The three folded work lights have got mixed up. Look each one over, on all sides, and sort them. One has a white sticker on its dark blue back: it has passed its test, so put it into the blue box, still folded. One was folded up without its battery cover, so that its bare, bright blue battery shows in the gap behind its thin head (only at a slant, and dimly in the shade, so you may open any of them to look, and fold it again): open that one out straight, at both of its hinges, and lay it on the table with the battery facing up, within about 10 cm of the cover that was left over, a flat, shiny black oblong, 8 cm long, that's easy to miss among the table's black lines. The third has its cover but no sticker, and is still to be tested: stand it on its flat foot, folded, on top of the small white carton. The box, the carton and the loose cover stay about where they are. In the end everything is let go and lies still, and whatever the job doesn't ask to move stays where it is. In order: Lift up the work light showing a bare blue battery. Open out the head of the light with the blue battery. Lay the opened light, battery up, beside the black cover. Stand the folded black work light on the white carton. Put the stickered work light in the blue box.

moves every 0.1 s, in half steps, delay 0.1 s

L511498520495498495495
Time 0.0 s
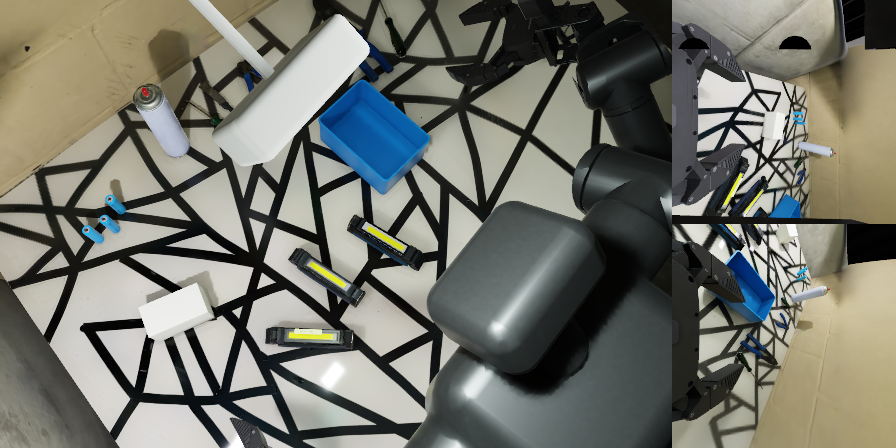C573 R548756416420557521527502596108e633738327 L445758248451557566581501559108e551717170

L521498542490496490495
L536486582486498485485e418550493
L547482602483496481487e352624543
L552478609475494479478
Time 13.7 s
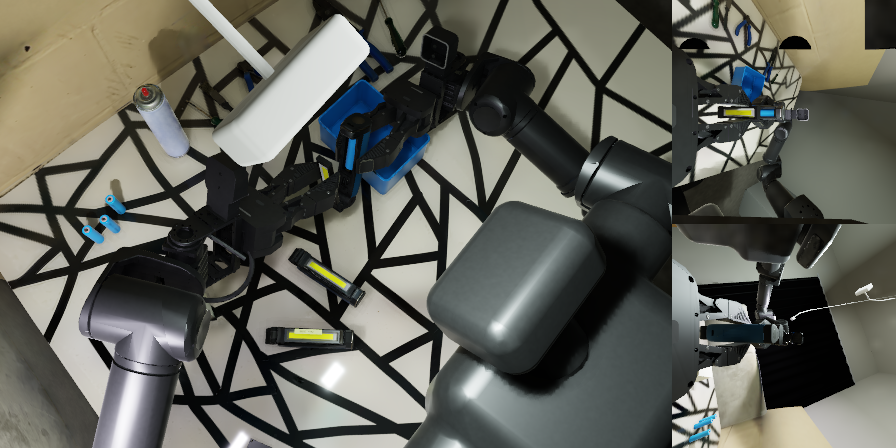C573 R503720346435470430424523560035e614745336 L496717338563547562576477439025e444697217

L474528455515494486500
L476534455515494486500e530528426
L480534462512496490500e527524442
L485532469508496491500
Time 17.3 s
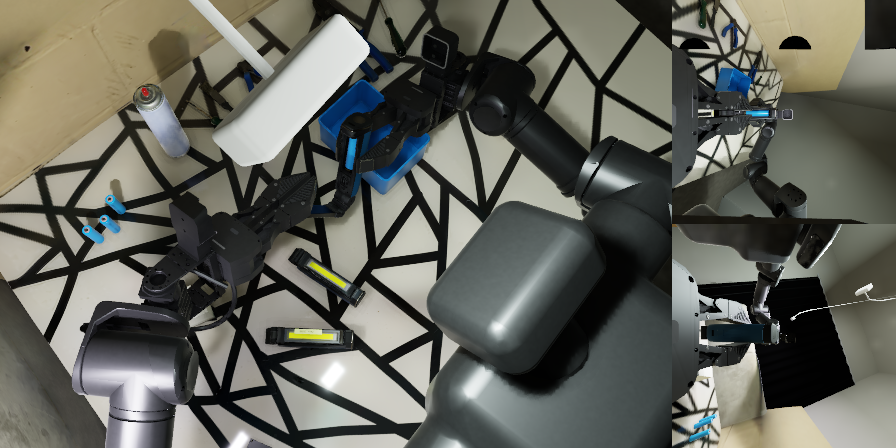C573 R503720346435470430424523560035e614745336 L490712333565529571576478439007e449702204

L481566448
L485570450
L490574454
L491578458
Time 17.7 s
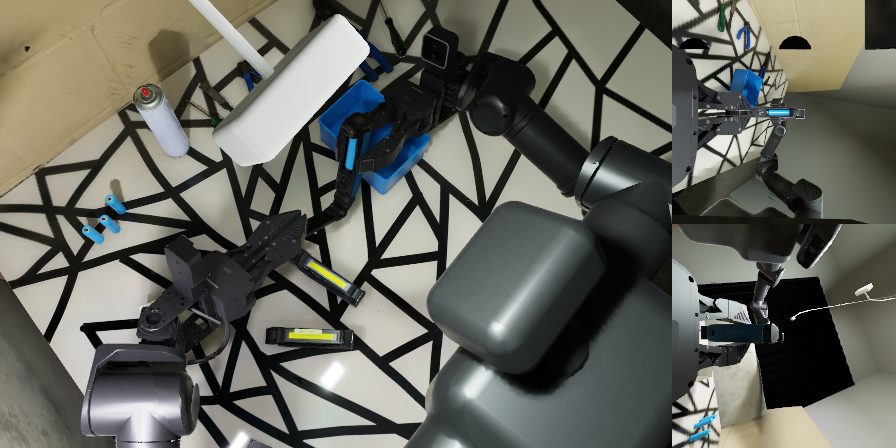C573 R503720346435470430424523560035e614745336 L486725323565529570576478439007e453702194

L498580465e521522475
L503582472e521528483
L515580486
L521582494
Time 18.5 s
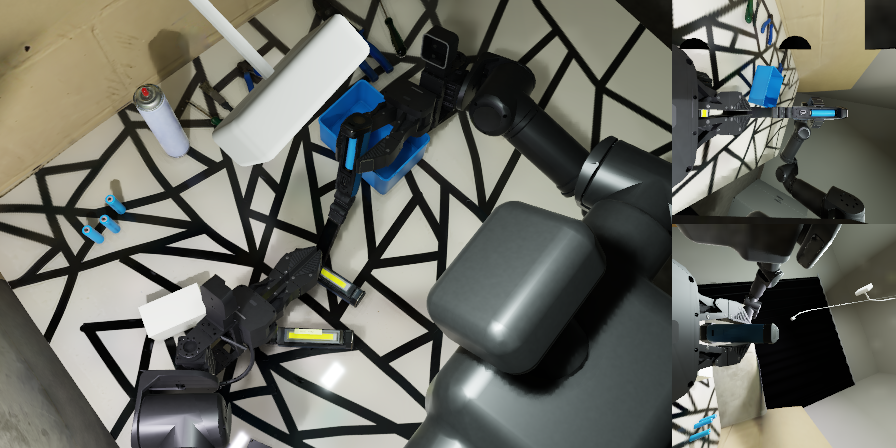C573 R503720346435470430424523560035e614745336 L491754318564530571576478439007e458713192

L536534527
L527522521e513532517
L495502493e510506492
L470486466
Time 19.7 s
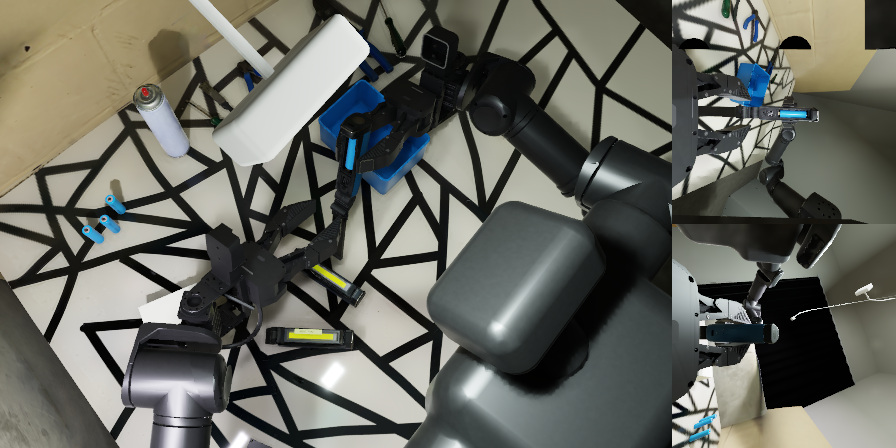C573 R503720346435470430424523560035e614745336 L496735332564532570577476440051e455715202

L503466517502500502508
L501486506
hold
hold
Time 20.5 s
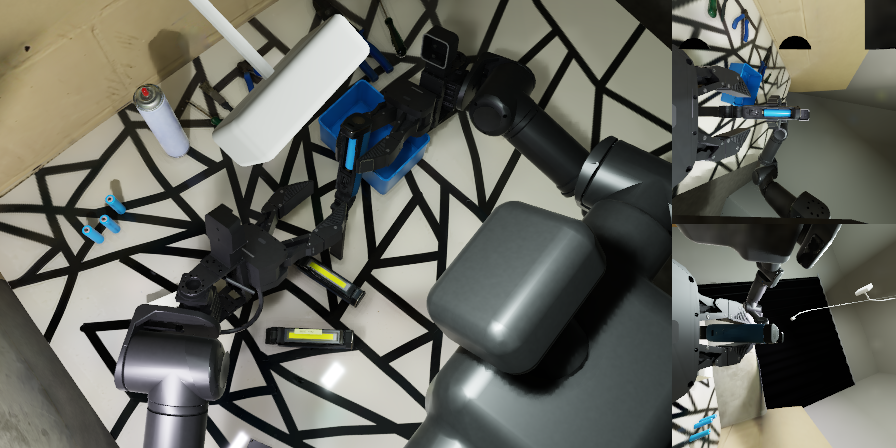C573 R503720346435470430424523560035e614745336 L497728335564532570577477440061e454715207

hold
L513506517
L527514531
L536518537
L534518537
L529514530
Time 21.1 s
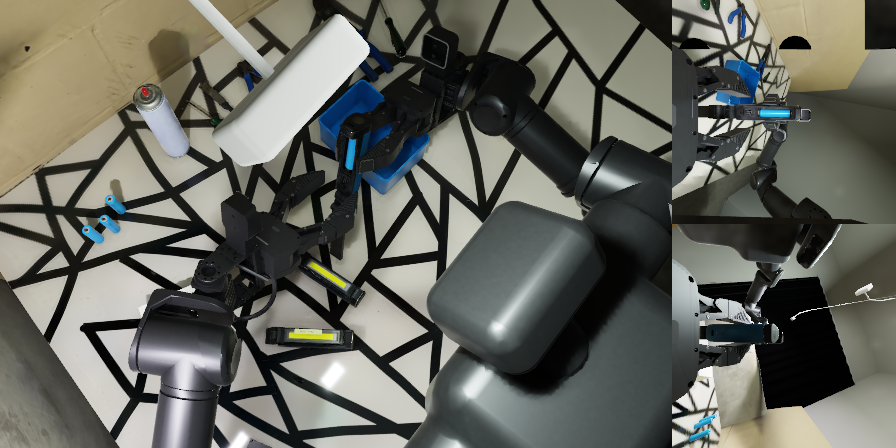C573 R503720346435470430424523560035e614745336 L501730340564532570577477440061e454718211

L520512522
L508508512500502500460
L503504505500502500460
L499500504500500500460
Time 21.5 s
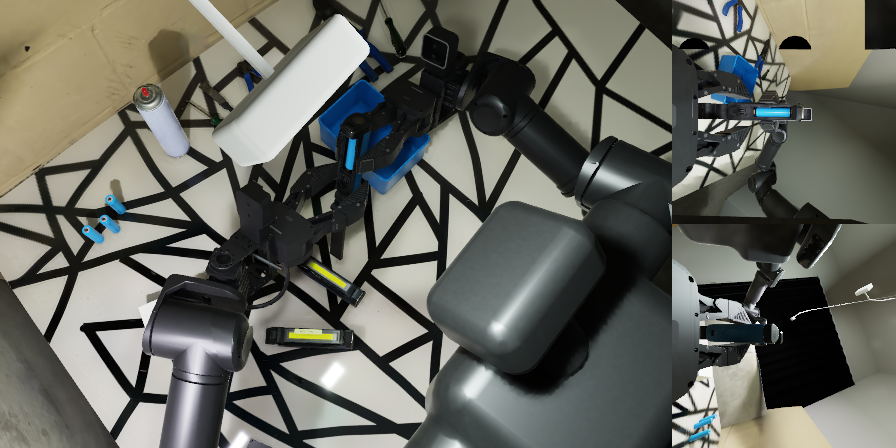C573 R503720346435470430424523560035e614745336 L505732344565532569576477440044e455721216

L502500502500500500466
L502500502500500500465
L502500502500500500465
hold
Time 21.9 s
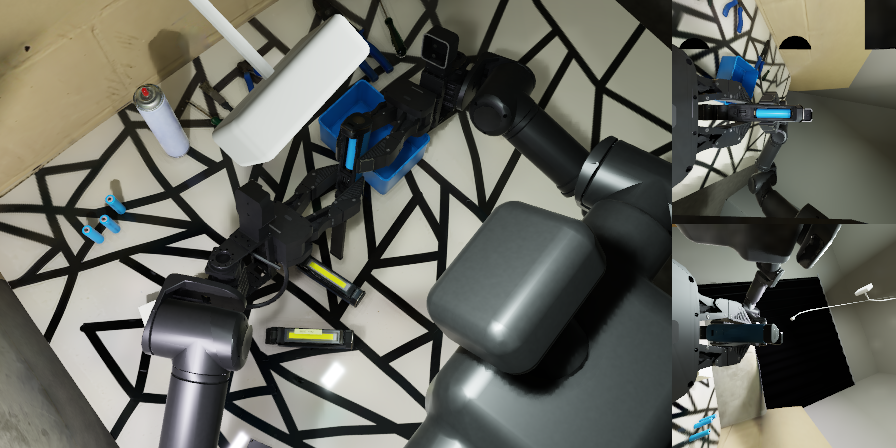C573 R503720346435470430424523560035e614745336 L505732344565532569576477440036e455721217

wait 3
R498502498500500500530
R498502498500500500530
R500502498500500500527
R500500502500500500513
hold
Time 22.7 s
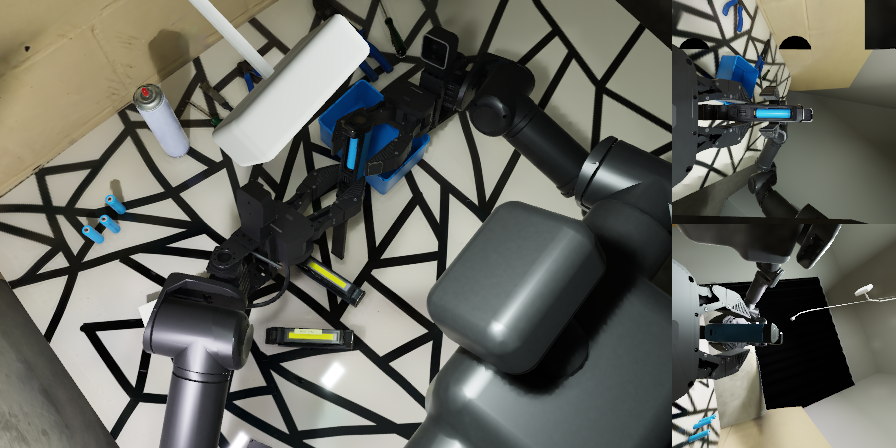C573 R503720346435470430424523560060e614745336 L506733344565532569576477440036e455721217

hold
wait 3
R519508520
R538516539
R548528559507504495500 L492500478499508508490
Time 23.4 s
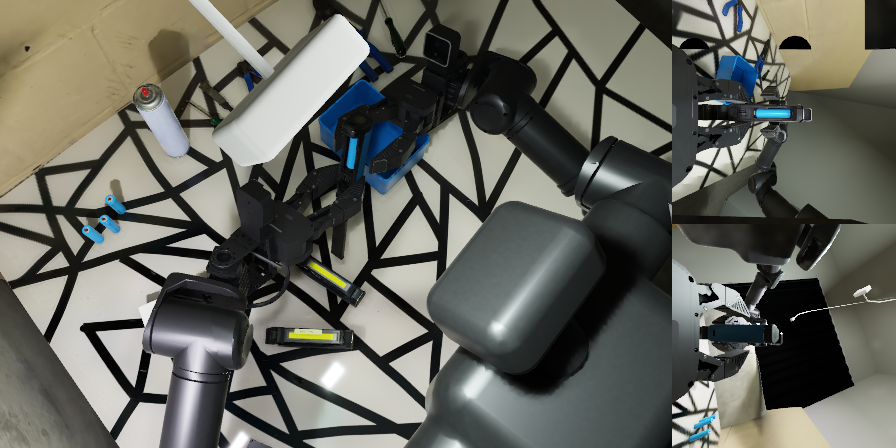C573 R506721348436470430423523560064e615745337 L506732344565532569576477440036e455720217

R551536566512504492500 L485500457499516516490
R537536555519506485500 L478502433497524526490
R521532540524510482500e546464537 L475502412496532532490
R511530528530510479500e551460535 L469500403497534538490
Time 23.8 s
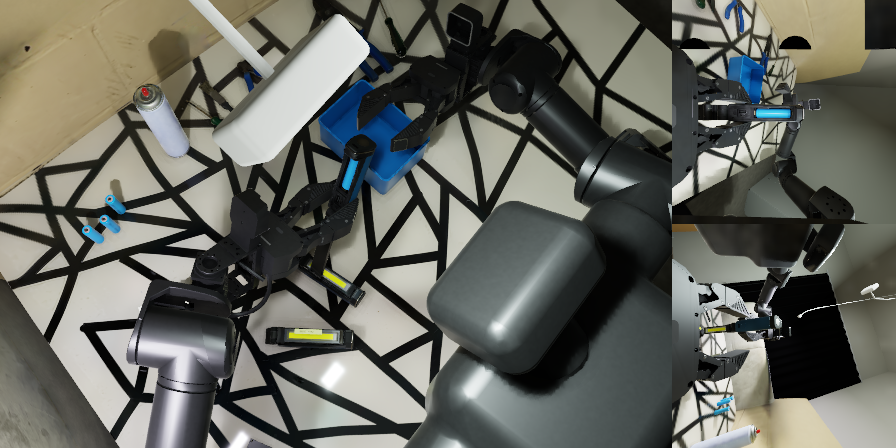C573 R513727358433479429426522564064e619742341 L503733336568539562571484432036e452716214

R506532521533510473500 L469500403497536538490
R502532521538512472500 L469500401497538538490e494460464
R500532520539512473500 L467502401497536538490e498466463
R500532520540512471500 L470506405498534536490
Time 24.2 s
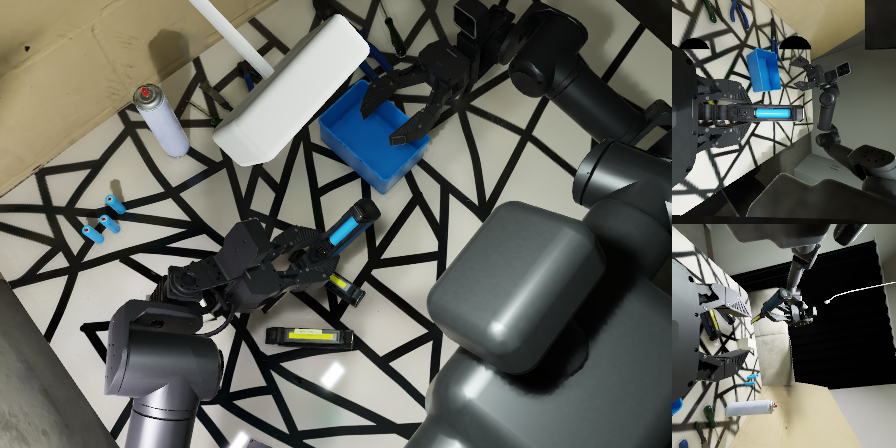C573 R514735365424511436438517576064e629733348 L495733312568563539550501413036e449704205

R501532518540510471500 L470516407496534536490
R501530518540510471505 L472548408496534534490
R501530518540510471505 L472574408496534534490
R500522510533508477505 L476596406494534531490
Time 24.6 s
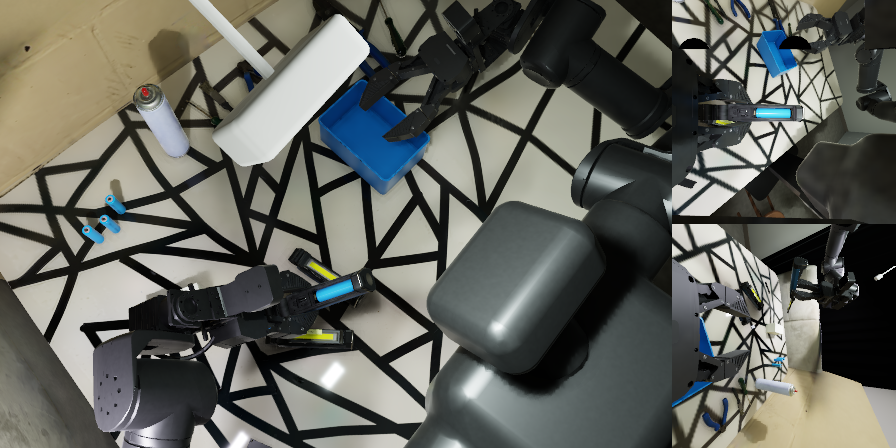C573 R514742370425544451448507585066e634726353 L488740294555580522525510404036e450698196

R501516506523506484500 L478606407495532530490
R500510500512502492500 L480610407493532529490
L480608407493532529490e523502461
L482608407493532529490
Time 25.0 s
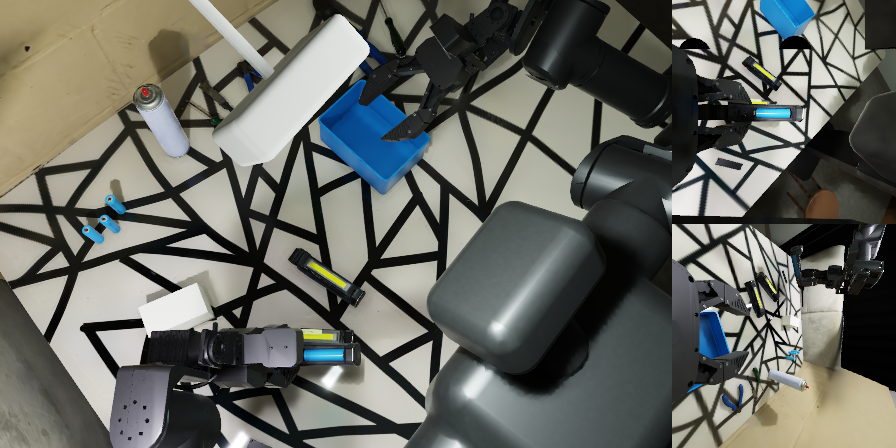C573 R514745372428557461452500588070e636721357 L481761275537593509498510401036e454696188

L482608407493530527490
L487598412493528525490
L488590419494526523490
L496566440497520516490
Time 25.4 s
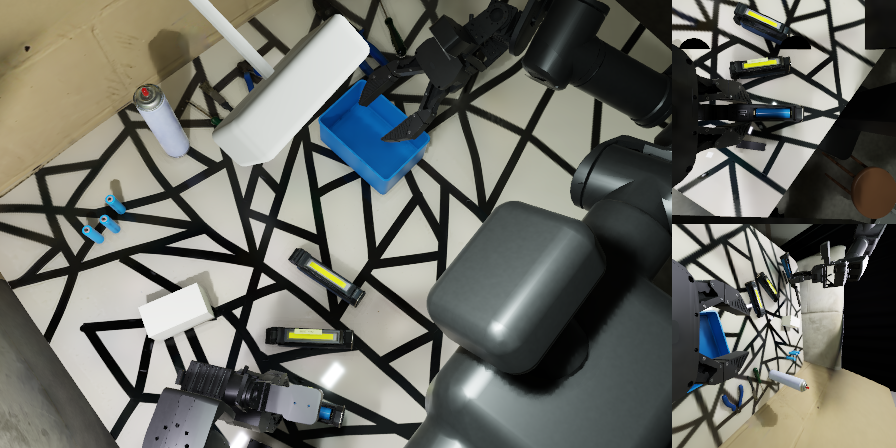C573 R514745372428557461451499587070e636721357 L474782258515599500475504403036e458695181

L502548456496514509490
L504524476497506504490
L508510489
L505502497
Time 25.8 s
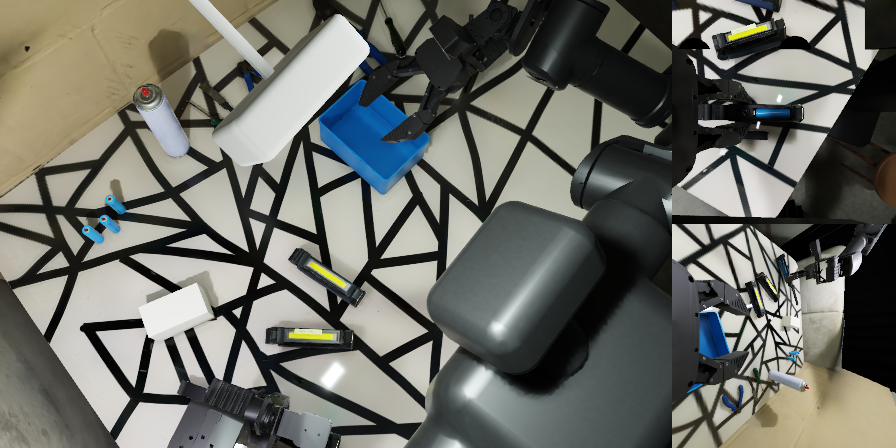C573 R514745372428557460451499587070e636721357 L473789251508600498467500406036e460694179

L505502497
L505502497
L505502497
L503502496
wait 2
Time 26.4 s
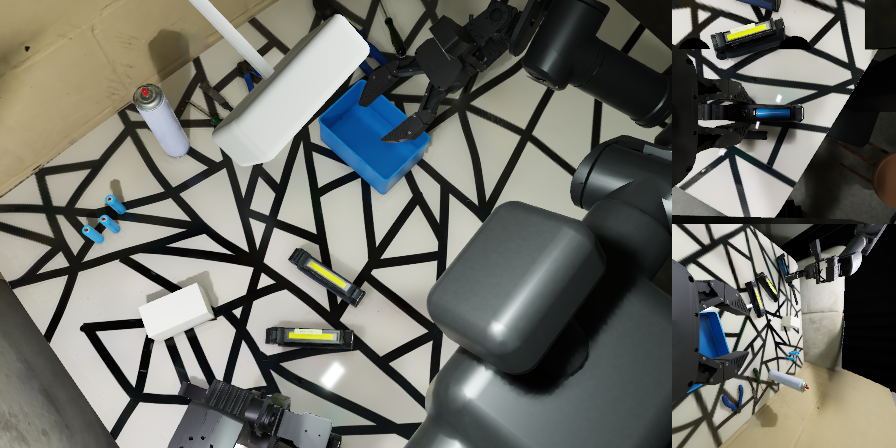C573 R514745372428557460451499587070e636721357 L474790251509600497467500405036e460694179

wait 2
L500518500500502500505
L502536500
L502536500
L502528500
L500518500
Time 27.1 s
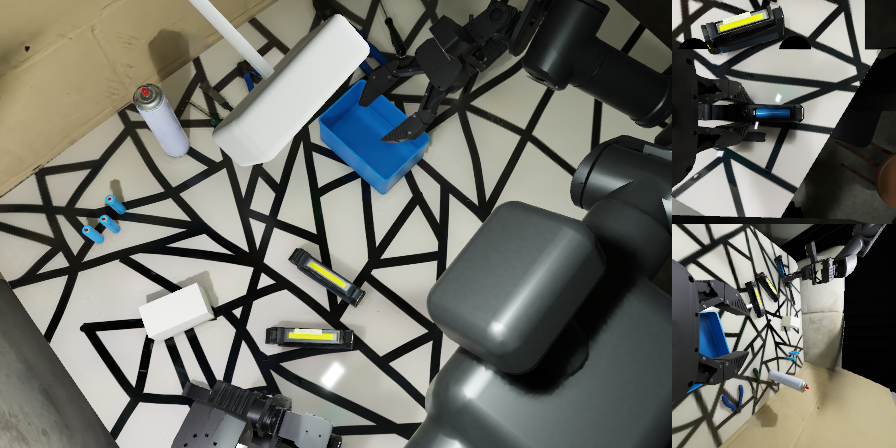C573 R514745372428557460451499587070e636721357 L474795251509600497467500406036e460697180

L502514500
L500508502500500500523
L500502502500500500523
L500500502500500500518
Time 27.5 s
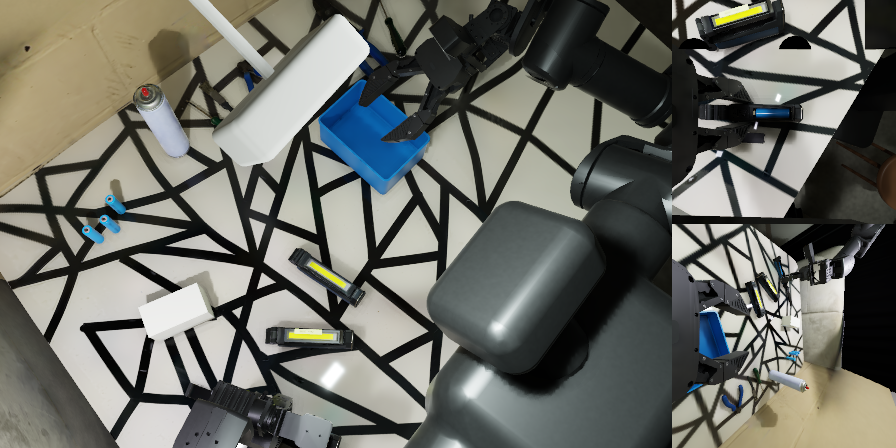C573 R514745372428557460451499587070e636721357 L474798251509600497467500406045e460698181

L500500502500500500507
hold
hold
hold
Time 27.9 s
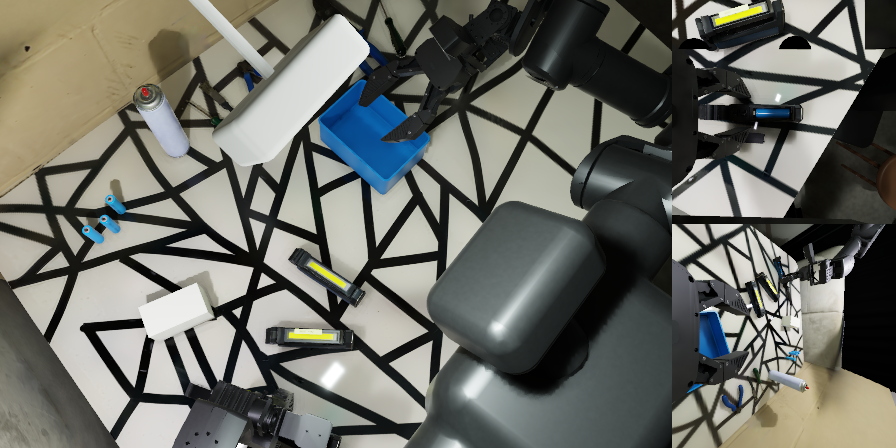C573 R514745372428557460451499587070e636721357 L474798251509600497467500406057e460698181

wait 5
L498472502
L495444503
L491408504
L491388504
L494394519
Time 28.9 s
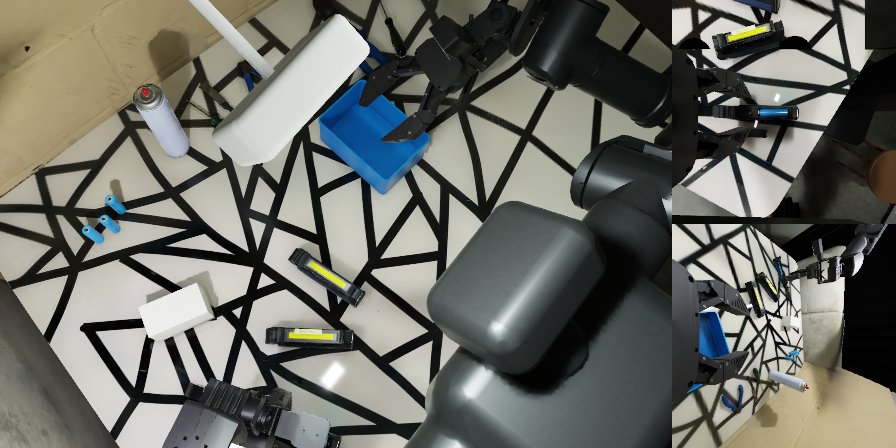C573 R514745372428557460451499587070e636721357 L474784251510599496467499405057e460693179

L501410531502504502500
L511452565500508498500
L520488595501510496500
L530512617499512492505
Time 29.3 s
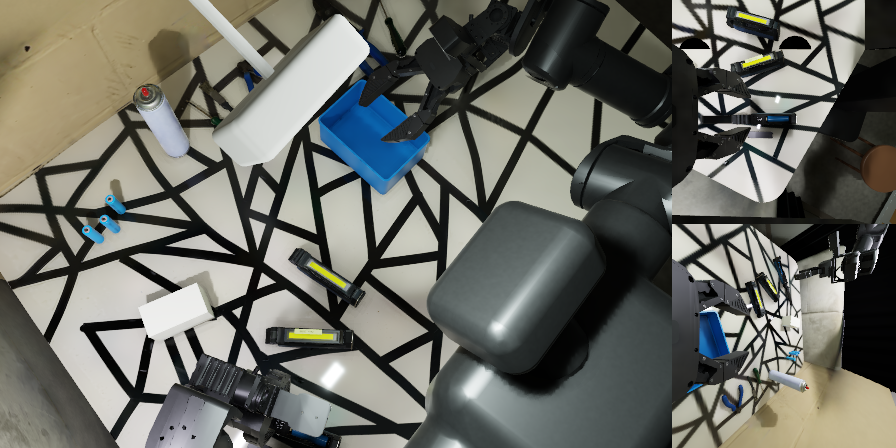C573 R514745372428557460451499587070e636721357 L475770259510599495464499407057e457695185

L529522623497512491505e478606634
L530526627497512491506e487588642
L530526627497512491500
L528528627495512493505
